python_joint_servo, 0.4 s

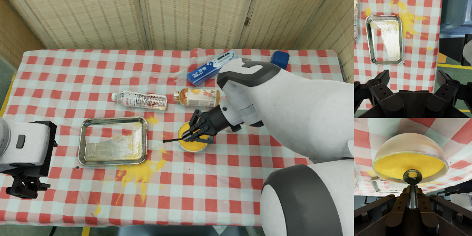R joints 4 29 -3 -122 59 111 -15, 470 -68 82, -27 78 -57, -95 -32 1, 6. L joints 0 -41 1 -153 1 113 45, 334 254 319, 1 -1 -100, -100 0 -1, 85. Camera 227 -46 845, 38 2 -93, -2 -100 -2
right.servo_j([0.076, 0.506, -0.051, -2.128, 1.026, 1.936, -0.265])
right.gripper.move(0.006)
left.servo_j([-0.007, -0.712, 0.018, -2.665, 0.009, 1.964, 0.791])
left.gripper.move(0.085)

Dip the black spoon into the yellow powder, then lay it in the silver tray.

right.servo_j([0.075, 0.520, -0.049, -2.113, 1.032, 1.931, -0.267])
right.gripper.move(0.000)
